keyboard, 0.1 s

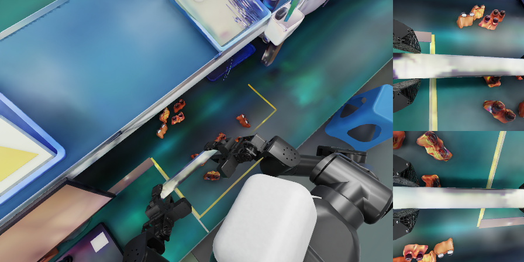R 52 907 171, -56 83 7, -58 -45 68, 38. L -130 903 16, 0 83 56, 58 46 -67, 44. Camera 1007, 0 96 29, 100 0 0

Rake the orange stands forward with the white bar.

R> x38 L> z41
